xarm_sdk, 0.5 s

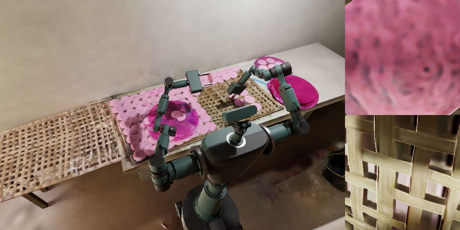R 478 -316 90, 1 45 -89, 17 -88 -44, 79. L 516 -133 309, -14 -99 5, 92 -10 39, 66. Camera -396 481 1182, 61 -23 -76, -36 -93 0
right.set_servo_cartesian([478.2, -316.3, 89.6, -153.6, -4.8, 8.6])
right.set_gripper_position(781)
left.set_servo_cartesian([515.6, -132.7, 309.2, 81.9, 67.0, -15.3])
left.set_gripper_position(649)

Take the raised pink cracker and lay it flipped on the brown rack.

right.set_servo_cartesian([523.4, -212.2, 311.2, -97.0, -21.3, -5.6])
right.set_gripper_position(787)
left.set_servo_cartesian([515.7, -132.7, 309.1, 81.9, 67.0, -15.3])
left.set_gripper_position(628)
